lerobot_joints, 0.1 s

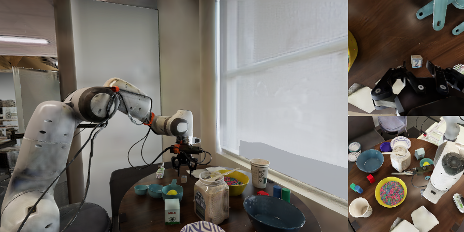R joints 18 17 1 -103 -2 117 -30, 590 200 36, -2 -1 -100, -78 63 1, 59. Camera 158 -562 416, 44 89 -7, 90 -44 -2
{"j1.pos": 17.9, "j2.pos": 16.6, "j3.pos": 1.1, "j4.pos": -102.9, "j5.pos": -1.7, "j6.pos": 117.4, "j7.pos": -30.3, "grip.pos": 67}

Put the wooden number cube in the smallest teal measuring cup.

{"j1.pos": 17.7, "j2.pos": 16.0, "j3.pos": 1.4, "j4.pos": -105.8, "j5.pos": -1.5, "j6.pos": 120.8, "j7.pos": -31.8, "grip.pos": 66}
